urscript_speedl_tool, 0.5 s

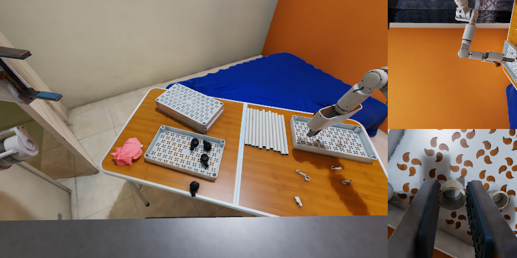R 534 600 465, 3 99 14, 95 -8 31, 17. L -330 206 312, 98 1 -20, -1 100 0, 94. Base. Camera 668, 0 77 64, 100 0 0

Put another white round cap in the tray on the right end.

speedl(in_tool([0.001, 0.003, 0.019, 0.00, 0.00, 0.03]), a=5) # right
rq_move(255) # right
speedl(in_tool([0.000, 0.000, 0.000, 0.00, 0.00, 0.00]), a=5) # left
rq_move(0) # left
set_base([0.000, 0.000, 0.002])
